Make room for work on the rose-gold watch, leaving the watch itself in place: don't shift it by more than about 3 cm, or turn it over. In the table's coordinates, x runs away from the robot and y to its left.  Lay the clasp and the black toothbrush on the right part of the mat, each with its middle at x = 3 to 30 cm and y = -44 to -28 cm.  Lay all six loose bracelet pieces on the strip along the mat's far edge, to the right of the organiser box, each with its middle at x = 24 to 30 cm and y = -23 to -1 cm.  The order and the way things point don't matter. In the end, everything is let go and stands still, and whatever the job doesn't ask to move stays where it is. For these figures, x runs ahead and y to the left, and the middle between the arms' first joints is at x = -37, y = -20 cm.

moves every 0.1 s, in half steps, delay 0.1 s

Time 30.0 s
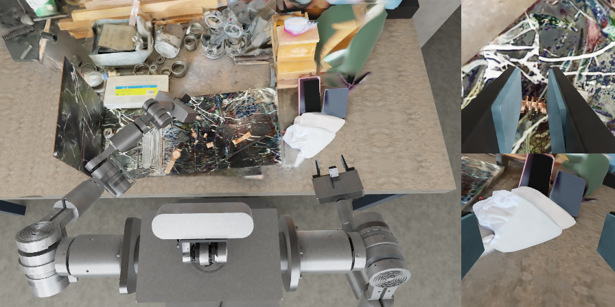C571 R596770334498537593595471513082e606746204 L463795404534584542579499439018e403731320

L465518547503476501490e521476514
L479510526501486502504e515484508
L494502508e505494503
L501500502500500500490
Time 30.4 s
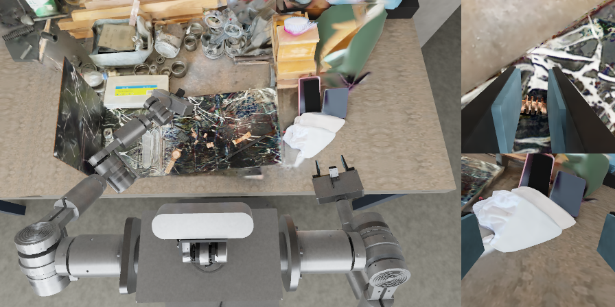C571 R596770334498537593595471513082e606746204 L457799412526584547587500451018e407727322

hold
L500500500500500500504
hold
L500500500500500500490
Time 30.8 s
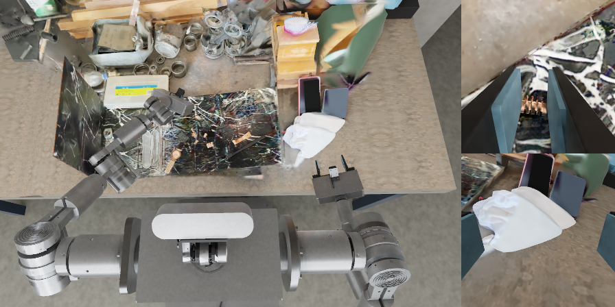C571 R596770334498537593595471513082e606746204 L456799412526584548587501451018e407727322

hold
L500504500500500500504
L500504500
L500504500500500500490
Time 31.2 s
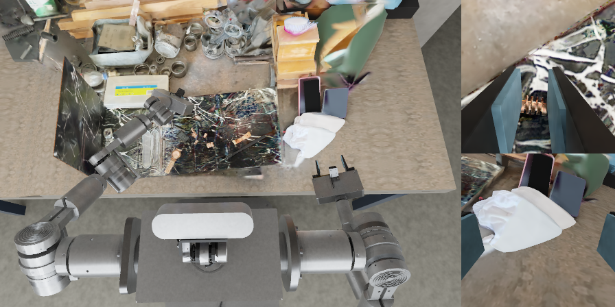C571 R596770334498537593595471513082e606746204 L456799412526584548587501451018e407727322

L500504500
L500504500500500500504
hold
L500504500500500500490
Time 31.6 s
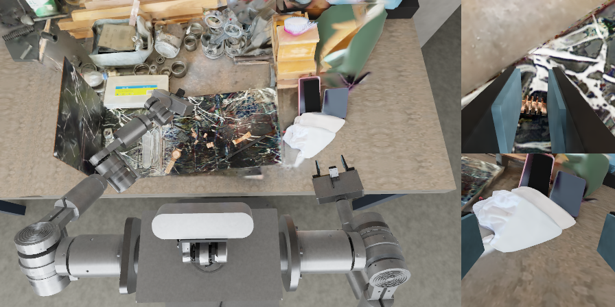C571 R596770334498537593595471513082e606746204 L456800412526584548587501451018e408727322

hold
L499504498500500500504
L500504500
L500502500500500500490
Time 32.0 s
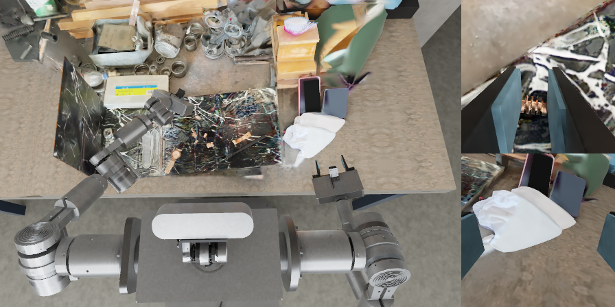C571 R596770334498537593595471513082e606746204 L456801412526584548587501451018e408727322

L500502500
L500504500500500500504
hold
L500504500500502500490
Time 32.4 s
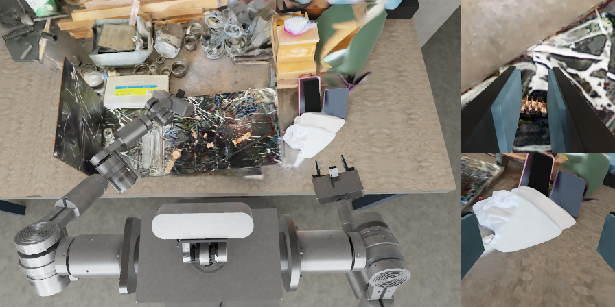C571 R596770334498537593595471513082e606746204 L456801412526584548587501451018e408727322

L500504500
L500504500500500500504
L500506500
L500506500500500500490
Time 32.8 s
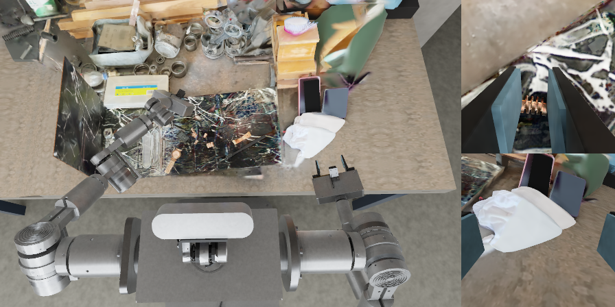C571 R596770334498537593595471513082e606746204 L457802413527583548587501451018e409727322

L500500500
L500500500500500500504
hold
L500502500500500500490
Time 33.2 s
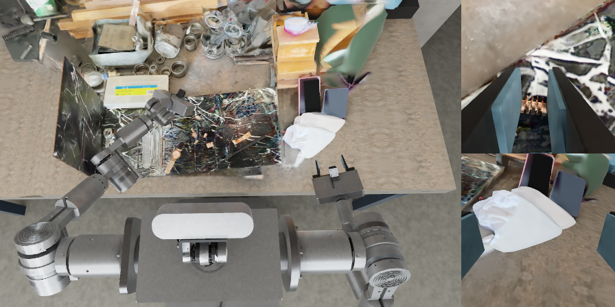C571 R596770334498537593595471513082e606746204 L457802413527583549587501450018e409726322

L500500500500500500514
L499498498500500500508
L499486498
L500474500502500499500
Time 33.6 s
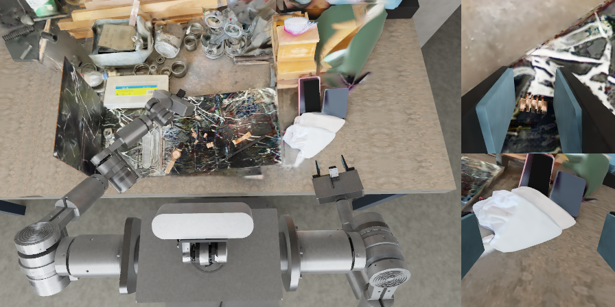C571 R596770334498537593595471513082e606746204 L457801412527583548587501450026e408727322

L507450477505500496507
L515432451507502496507
L520436432507502496500
L523440425507502496500
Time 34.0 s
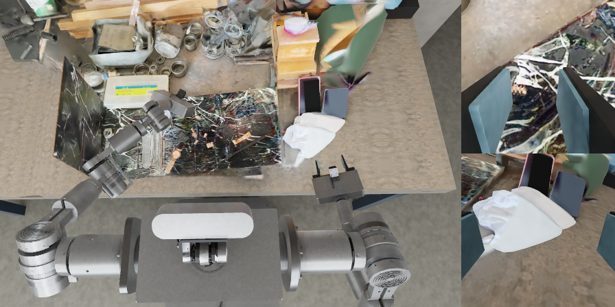C571 R596770334498537593595471513082e606746204 L460789405530581551587500450032e400733319

L515468455
L504494488e504514488
Le508510493
hold
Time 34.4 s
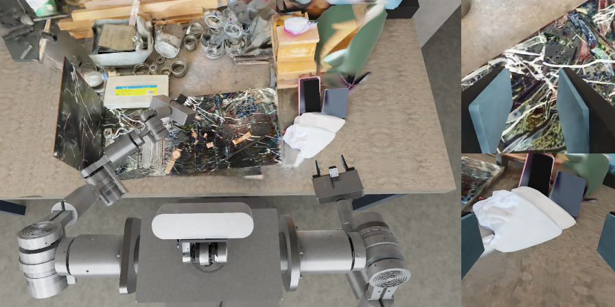C571 R596770334498537593595471513082e606746204 L462784398531579553586500450032e396738314

hold
hold
L503522478503500501500e496520482
L519562424504500501500e488556445
L538584374505500496500e482578415
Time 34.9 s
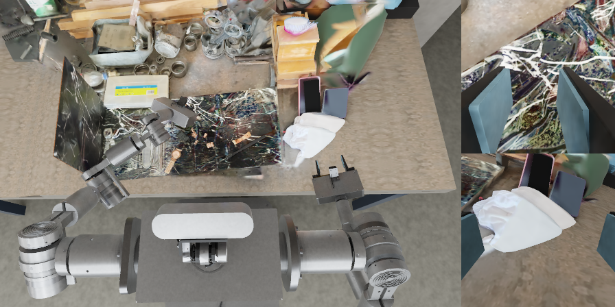C571 R596770334498537593595471513082e606746204 L463787394530578555586502450032e396742311

L539568382503502495500e484562425
L519530443e492526465
L503506489
hold
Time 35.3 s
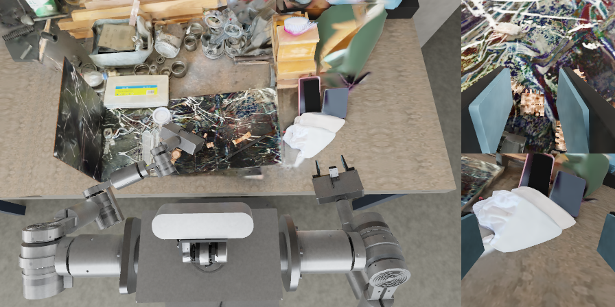C571 R596770334498537593595471513082e606746204 L469798376532577555586500449032e395752300

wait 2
L498502501
hold
L498504501e519518475
L497506499e527524466
L503508495
L501506497
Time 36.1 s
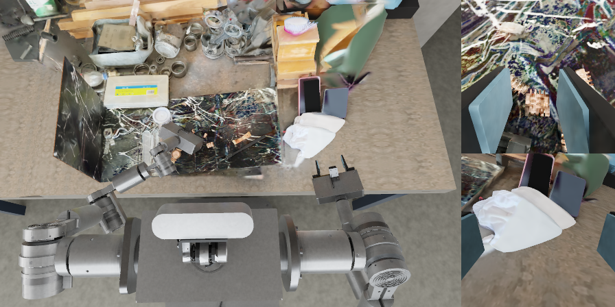C571 R596770334498537593595471513082e606746204 L468799376533577555586501449032e397755296

L497504499
L497504499e519514475
L497506499e522516472
L503506495
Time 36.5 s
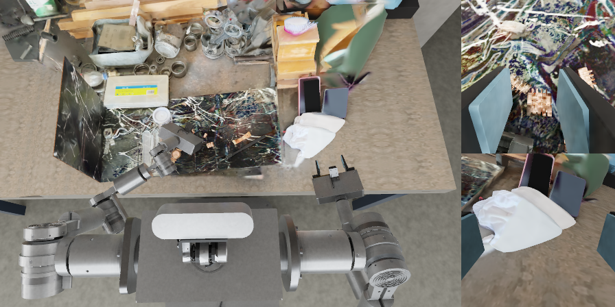C571 R596770334498537593595471513082e606746204 L468799376533576556586501449032e399756294

L499506498
L497504499
L498504501
Le509506489
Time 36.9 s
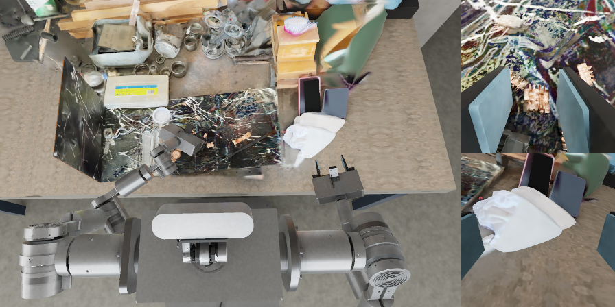C571 R596770334498537593595471513082e606746204 L468800376533577555586500449032e400757292

L500502500e511506488
L501504497
L500504500
L500504500
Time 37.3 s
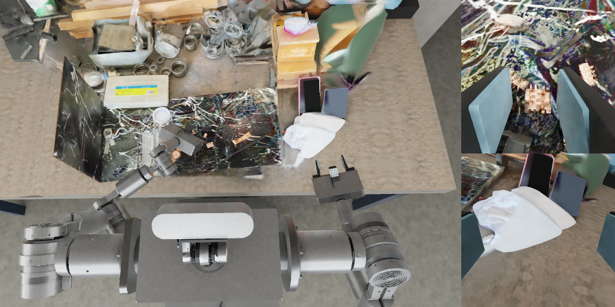C571 R596770334498537593595471513082e606746204 L468801376533577556586501449032e401758291

L500504500
L500504500
hold
L499504498
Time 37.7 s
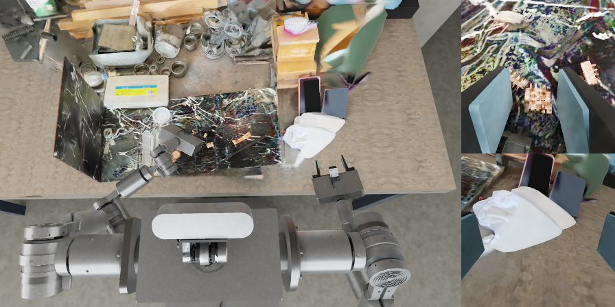C571 R596770334498537593595471513082e606746204 L468801376532577555586501449032e401758290

L500504500
L500504500
L500500500
hold
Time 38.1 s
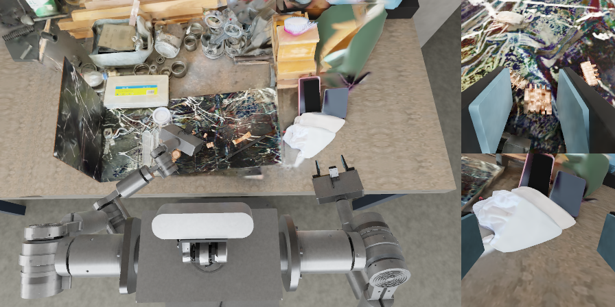C571 R596770334498537593595471513082e606746204 L468801376532576556586501449032e401758290

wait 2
L500502500500500500478
L500502500500500500479
L500502500500500500491
L500500500500500500494
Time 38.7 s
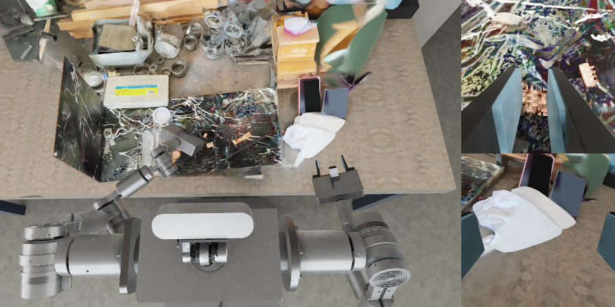C571 R596770334498537593595471513082e606746204 L468801376533576556586500449017e401758290

L500488500500500500494
L500474500500500500494
L496450525500500500504
L492430551
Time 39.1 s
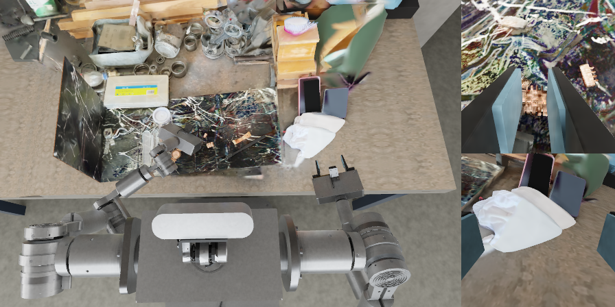C571 R596770334498537593595471513082e606746204 L467798376532577555586501449017e402756292

L489426573502498499500
L483432583
L490462547
L496488514
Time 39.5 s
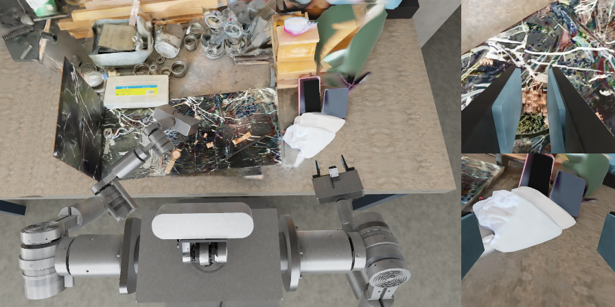C571 R596770334498537593595471513082e606746204 L465784391532576556587501450017e402749304

hold
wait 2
L503502503e503498503
L508512512500502500500e504492511
L516522524498504501500e506482519
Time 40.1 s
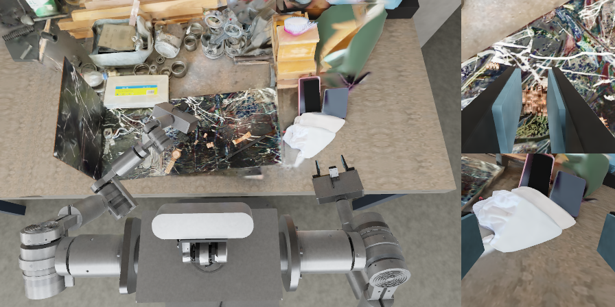C571 R596770334498537593595471513082e606746204 L465784392532576556587501450017e402747306

L518530534498506501500e509474528
L511536540498506501500e508470531
L503540547e511464534
L494536552e512460536
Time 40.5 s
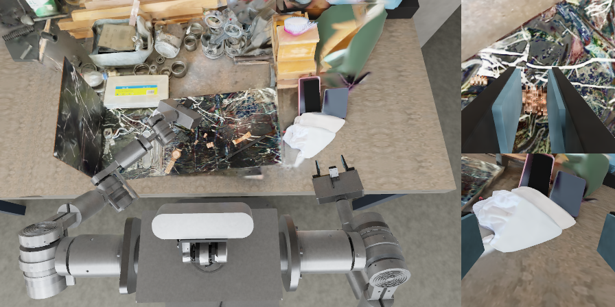C571 R596770334498537593595471513082e606746204 L468792399534577554585500447017e404742311

L484534554e511458534
L474526555500496500500e511458532
L467518553502492499500e511460528
L467510547504494501500e509468522
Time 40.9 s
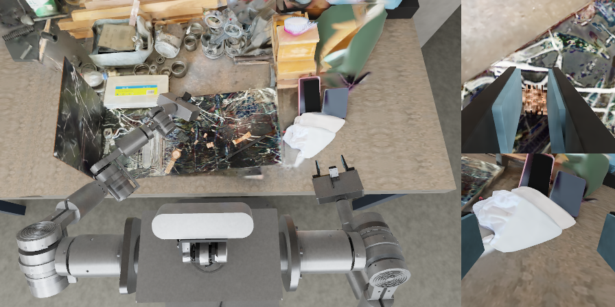C571 R596770334498537593595471513082e606746204 L464799411533577554585500448017e406734318

L471506533503494501500e508476516
L482502521e504484511
L492500509e501494504
hold
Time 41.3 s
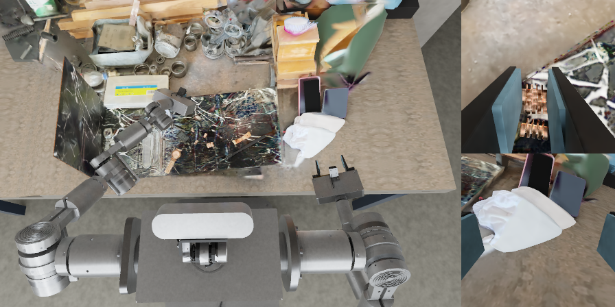C571 R596770334498537593595471513082e606746204 L459800417531577556587501451017e408729321

hold
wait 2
L500502500
L500504500
hold
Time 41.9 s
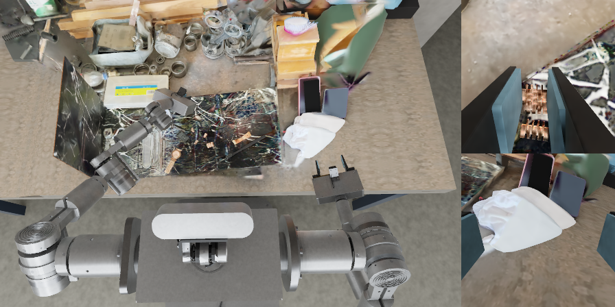C571 R596770334498537593595471513082e606746204 L459801417531577556587501451017e408729321

L500502500
L500504500
hold
L500504500
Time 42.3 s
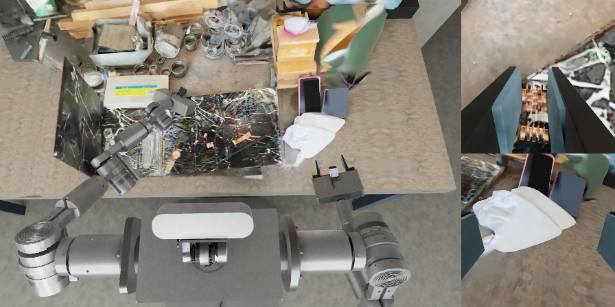C571 R596770334498537593595471513082e606746204 L459801417531576557587501451017e408729321

L500504500
L500500500
hold
hold
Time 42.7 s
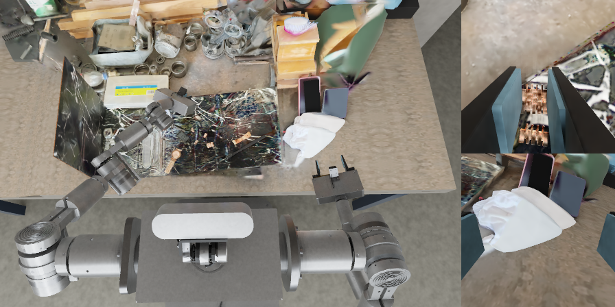C571 R596770334498537593595471513082e606746204 L460801417532576557587501451017e409729321

hold
L500500500500500500514
L500498500500500500508
L500484500
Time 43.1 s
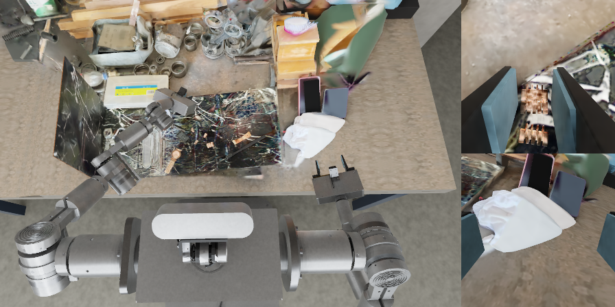C571 R596770334498537593595471513082e606746204 L459801417531576557587501451026e408729321

L500472500500496500500
L511450477500492500500
L525430456502490499500
L532432437502490499500
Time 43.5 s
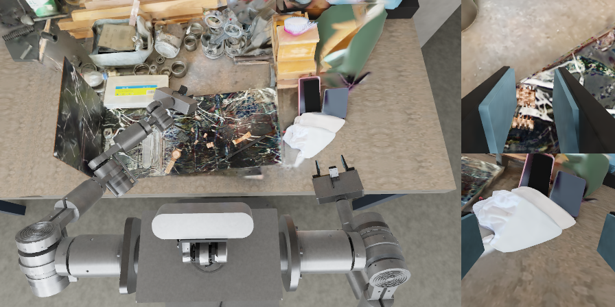C571 R596770334498537593595471513082e606746204 L462792414529576558589500455026e405731320

L537440429499490498500
L524468458
L507492489
hold
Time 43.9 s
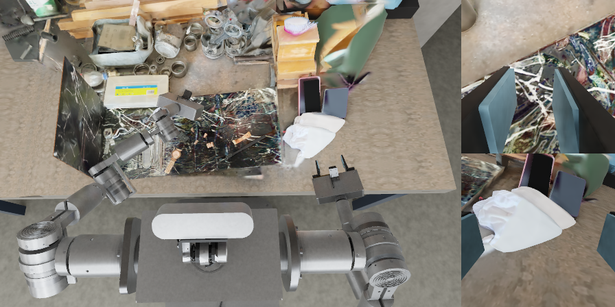C571 R596770334498537593595471513082e606746204 L467782403526576559591500460026e404737316

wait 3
L508514485e504510492
L527548447499496504500e514532472
L546574405497494505500e525554448
L563578378498494501500e530564431
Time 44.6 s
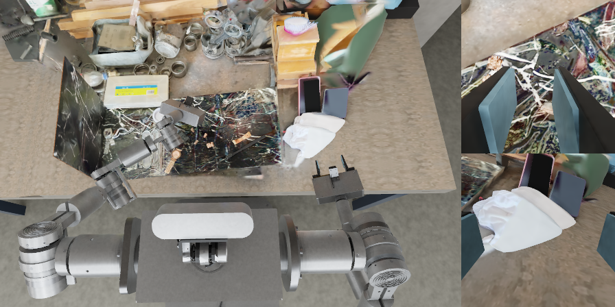C571 R596770334498537593595471513082e606746204 L470789396523577560593502462026e405741312

L561558385501494496500e525554435
L541532421e516534454
L518512466e508514480
L504502494
